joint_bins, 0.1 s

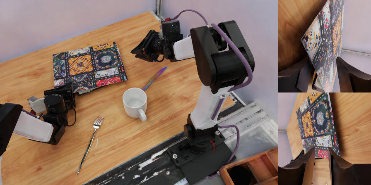R joints -13 92 42 18 -30 51, 412 -288 113, 83 32 -46, -27 -49 -83, 26. L joints -39 128 50 58 -26 -92, 433 13 31, 94 -18 -30, 27 -17 95, 45. Camera -147 -38 721, 51 -23 -83, -46 -89 -4

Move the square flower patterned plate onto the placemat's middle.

128 128 128 128 128 128 74 129 131 132 129 129 129 133
